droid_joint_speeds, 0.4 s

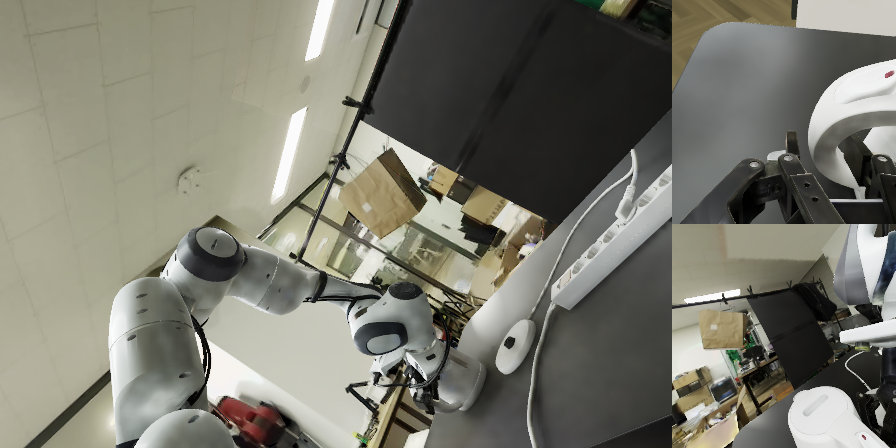R joints 8 38 16 -118 80 137 32, 486 374 92, -8 81 -58, 99 11 0, 40. Camera -61 -564 337, 69 71 17, 46 -24 -85

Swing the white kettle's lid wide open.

[-0.15, -0.20, -0.02, -0.16, -0.11, -0.13, 0.05, 0.48]
